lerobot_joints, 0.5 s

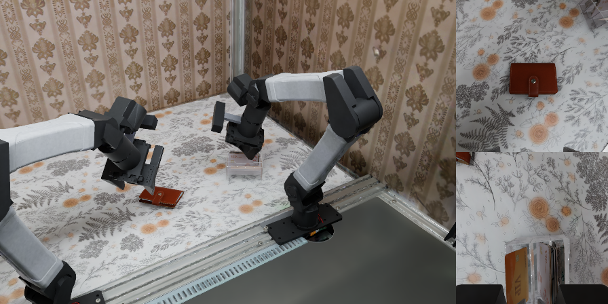R joints 12 65 45 -47 -3 -48, 228 -282 90, 37 13 -92, 82 -51 25, 14. L joints -56 73 57 -39 -8 -11, 178 66 131, 43 -40 -81, -68 -73 0, 74. Camera -630 252 762, 74 -39 -55, -47 -88 0
{"right_j1.pos": 12.0, "right_j2.pos": 65.2, "right_j3.pos": 45.3, "right_j4.pos": -47.1, "right_j5.pos": -3.0, "right_j6.pos": -47.8, "right_grip.pos": 19, "left_j1.pos": -56.3, "left_j2.pos": 73.2, "left_j3.pos": 56.8, "left_j4.pos": -38.7, "left_j5.pos": -7.9, "left_j6.pos": -11.0, "left_grip.pos": 100}

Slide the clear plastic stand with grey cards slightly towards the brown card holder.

{"right_j1.pos": 8.0, "right_j2.pos": 63.4, "right_j3.pos": 42.1, "right_j4.pos": -45.2, "right_j5.pos": -6.2, "right_j6.pos": -52.6, "right_grip.pos": 19, "left_j1.pos": -56.3, "left_j2.pos": 73.2, "left_j3.pos": 56.8, "left_j4.pos": -38.7, "left_j5.pos": -7.9, "left_j6.pos": -11.0, "left_grip.pos": 100}
